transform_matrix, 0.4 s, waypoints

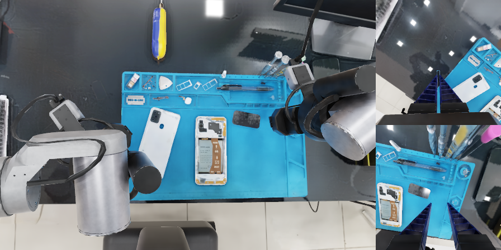R 383 -278 54, 15 3 -99, 22 -97 0, 41. L 326 127 47, 24 20 -95, 64 -76 0, 7. Camera 301 11 693, 10 -11 -99, 1 -99 11
right matrix: 0.963 0.224 0.148 0.383 0.221 -0.975 0.033 -0.278 0.152 0.001 -0.988 0.054; gripper: 0.041
left matrix: 0.727 0.644 0.236 0.326 0.612 -0.765 0.203 0.127 0.311 -0.003 -0.950 0.047; gripper: 0.007

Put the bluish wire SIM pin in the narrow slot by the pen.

right matrix: 0.963 0.224 0.149 0.383 0.222 -0.975 0.033 -0.278 0.152 0.001 -0.988 0.054; gripper: 0.042
left matrix: 0.903 0.254 0.346 0.350 0.238 -0.967 0.088 0.072 0.357 0.003 -0.934 0.049; gripper: 0.005
